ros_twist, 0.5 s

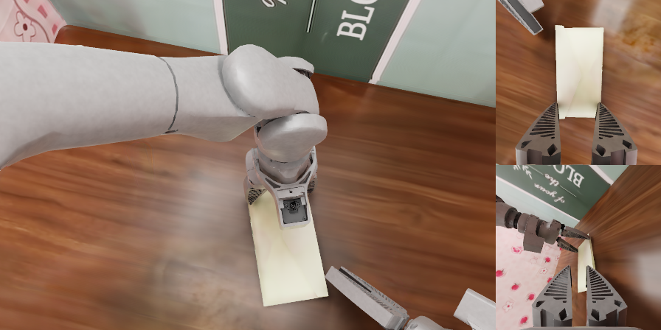R 377 -138 74, 46 82 -34, 18 -47 -86, 38. L 505 -21 21, 2 -4 -100, -35 93 -4, 94. Camera 296 -8 745, 32 7 -94, 21 -98 0

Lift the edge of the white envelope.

right_twist: {linear: {x: 0.000, y: 0.000, z: 0.000}, angular: {x: 0.00, y: 0.00, z: 0.00}}
right_gripper: {position: 0.038}
left_twist: {linear: {x: -0.008, y: 0.018, z: 0.036}, angular: {x: -0.62, y: -0.24, z: 0.00}}
left_gripper: {position: 0.089}
